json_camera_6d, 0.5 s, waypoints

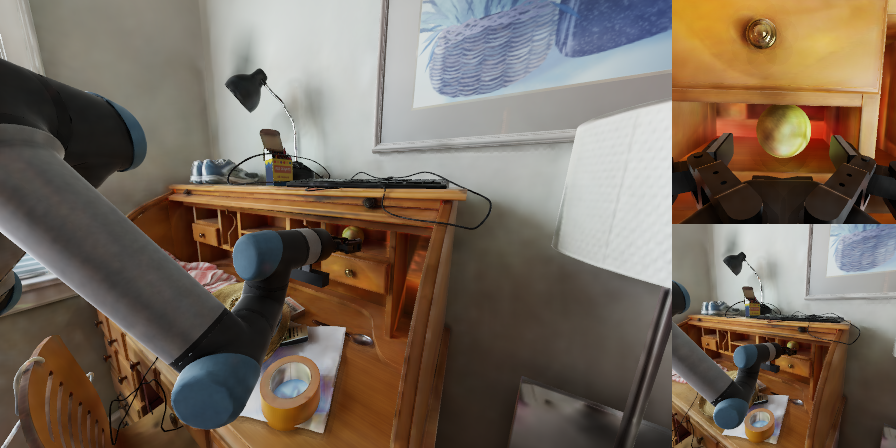R 21 44 581, 52 -2 85, -85 -11 52, 85. Camera 436, 1 -98 -19
{"arm": {"position": [0.021, 0.044, 0.581], "rotation": [-0.079, 0.994, 0.073, -0.848, -0.106, 0.520], "gripper": 0.085}}

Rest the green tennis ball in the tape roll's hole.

{"arm": {"position": [0.048, 0.037, 0.627], "rotation": [-0.081, 0.994, 0.073, -0.848, -0.107, 0.519], "gripper": 0.085}}
